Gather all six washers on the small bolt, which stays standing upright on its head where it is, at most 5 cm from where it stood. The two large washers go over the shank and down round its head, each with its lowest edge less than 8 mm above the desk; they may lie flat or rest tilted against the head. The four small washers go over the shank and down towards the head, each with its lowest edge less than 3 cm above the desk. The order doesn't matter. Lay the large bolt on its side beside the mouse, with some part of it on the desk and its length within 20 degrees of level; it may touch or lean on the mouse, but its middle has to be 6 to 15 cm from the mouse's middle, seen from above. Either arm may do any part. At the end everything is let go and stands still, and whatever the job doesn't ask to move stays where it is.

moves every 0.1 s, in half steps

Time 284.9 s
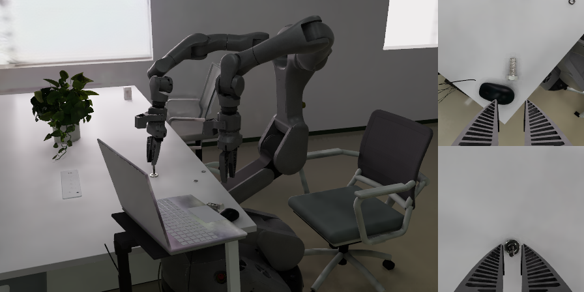C520 R429687710485599491443499582031e478582783 L509669624500600500549500587046e572532625

R551476482501494496500
R585504471502490494500
R606518466505488493500
R623528462505486493500
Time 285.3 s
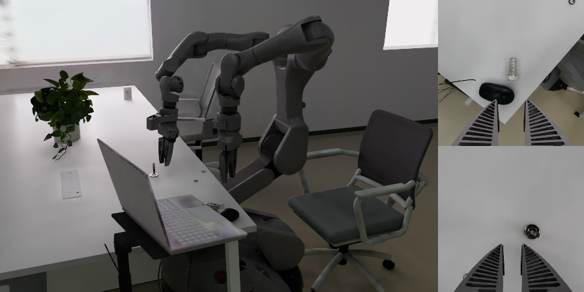C520 R446688704489599492437499578031e478580783 L509669624500600500549500587046e572532625

R631532463505486491500
R630534465507486492500
R623534466507484492500
R597538474505488493500e508496460
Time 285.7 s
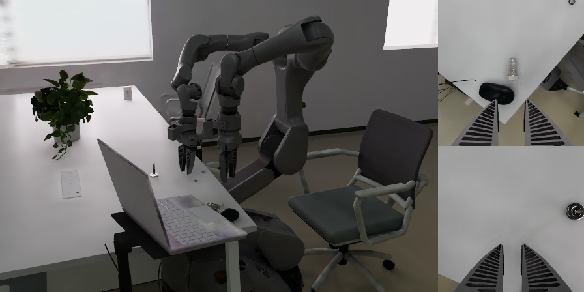C520 R469696698495600496430499572031e479583777 L509669624500600500549500587046e572532625

R570540483502494494500e507494469
R531526484
R516520491
R505518498
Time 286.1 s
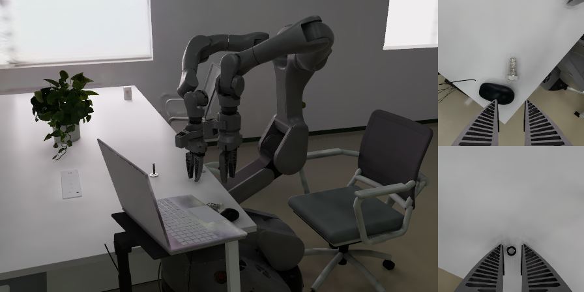C520 R475701696496600496429500570031e479583774 L509669624500600500549500587046e572532625

R503512499
R502506501e501488492
Re500484494
R499492496
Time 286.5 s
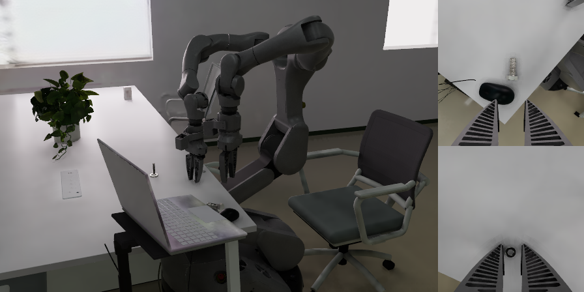C520 R475703696496600496429500570031e480582773 L509669624500600500549500587046e572532625

R501494496
R503498499
R504498499
hold
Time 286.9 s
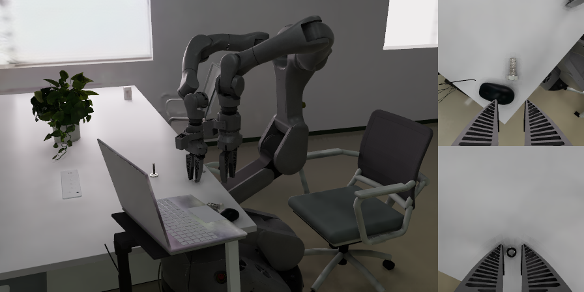C520 R475703696496600496429500570031e480582773 L509669624500600500549500587046e572532625

hold
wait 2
R501502498500500500492
R503504497500500500492
R503504499500500500495
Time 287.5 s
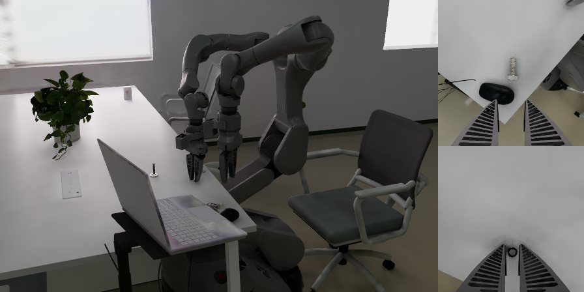C520 R476702696496600496429500570023e480582772 L509669624500600500549500587046e572532625

R500504500
hold
Re500494494
Re500492494
R499498496
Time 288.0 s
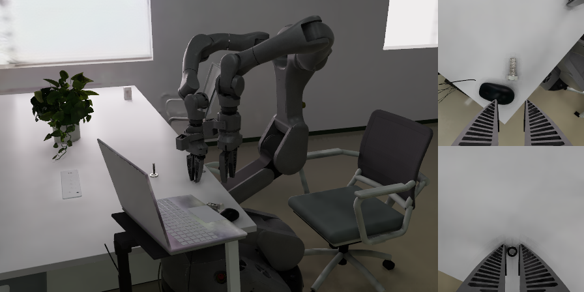C520 R476703696497600496429500570023e480581772 L509669624500600500549500587046e572532625

R499498496
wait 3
R499500497
hold
hold
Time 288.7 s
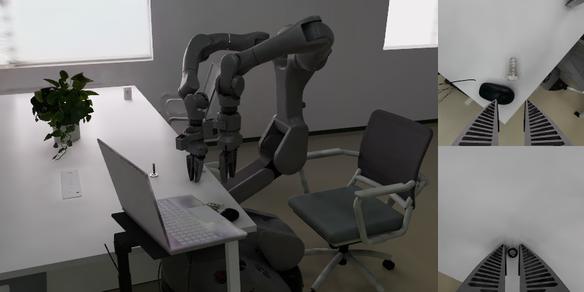C520 R476703696497600496429500570023e480581772 L509669624500600500549500587046e572532625

hold
hold
R500502500
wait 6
R501504503
R499504502
hold
hold
hold
hold
R499502502502500501493
R499502502502500501493
hold
hold
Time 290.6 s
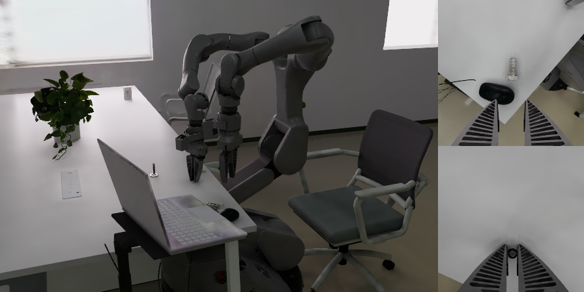C520 R476703696496600497429500570017e480581771 L509669624500600500549500587046e572532625

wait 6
R497486501
R494472504
R465450515497504503500
R439438522496508505500
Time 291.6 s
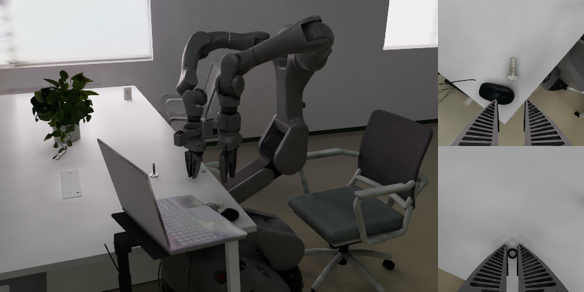C520 R472698698495600496430500572017e479577774 L509669624500600500549500587046e572532625

R407434534493514508500
R391436541493516508500
R378442547492516510500
R376448548492516510500
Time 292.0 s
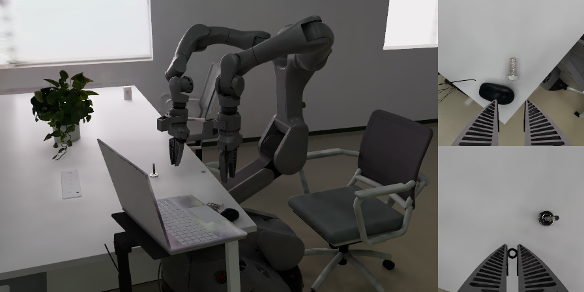C520 R452687705490599492438500578017e477571784 L509669624500600500549500587046e572532625

R387468546495514507500
R402484541498510506500
R431498530499504504500
R458508523e499524508
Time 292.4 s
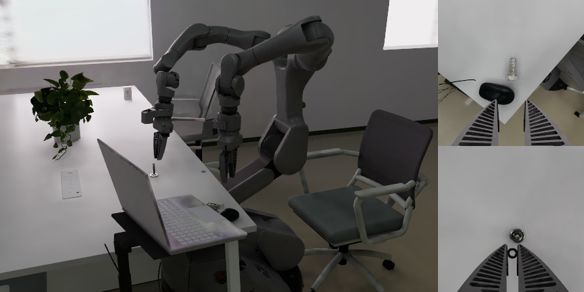C520 R434684711485598490442500582017e477571788 L509669624500600500549500587046e572532625

R480512514e499524504
R495516509
R499508504
hold
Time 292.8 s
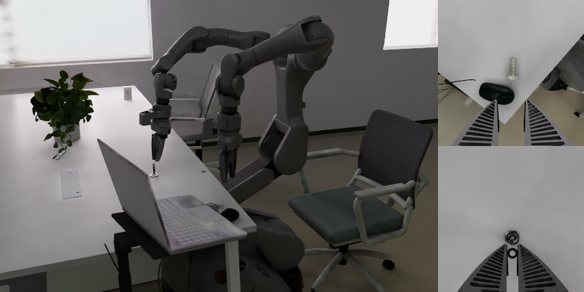C520 R433686713486599490443500582017e477574788 L509669624500600500549500587046e572532625

hold
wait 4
R491500495
R483502487
R482504485
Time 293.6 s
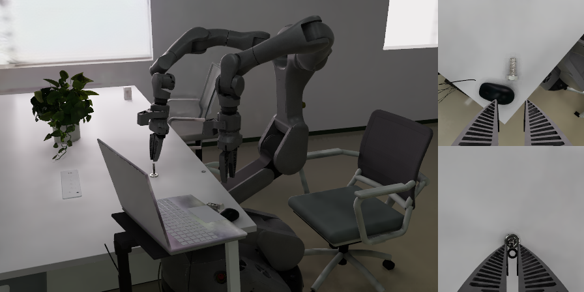C520 R430686711486598490443500582017e477575786 L509669624500600500549500587046e572532625

R486506486
R492508493
R499510497
R503506499
